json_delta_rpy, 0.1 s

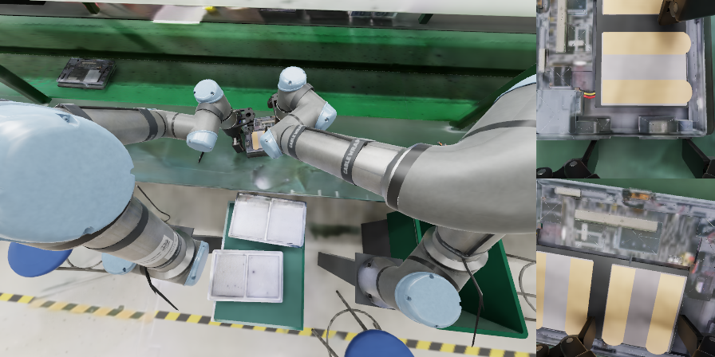R 493 16 27, -6 5 -100, 42 -90 -7, 88. L 468 183 18, 5 -16 -99, -96 -27 -1, 88. Camera 82 -3 742, 31 7 -95, 14 -99 -3

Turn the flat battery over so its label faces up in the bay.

{"right": {"position": {"x": -0.2, "y": 1.0, "z": -0.4}}, "left": {"rotation": {"roll": 0.0, "pitch": 0.0, "yaw": 0.2}}}
